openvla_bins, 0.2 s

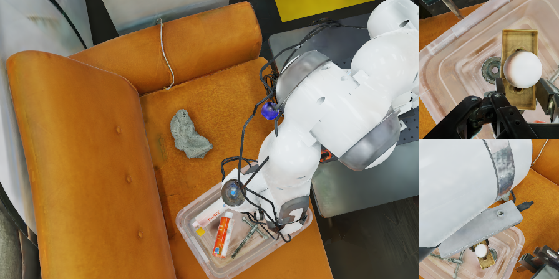R 175 192 1288, 34 18 92, -1 98 -19, 38. Camera 1499, 0 -21 -98

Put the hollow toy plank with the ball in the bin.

132 144 144 127 127 128 1
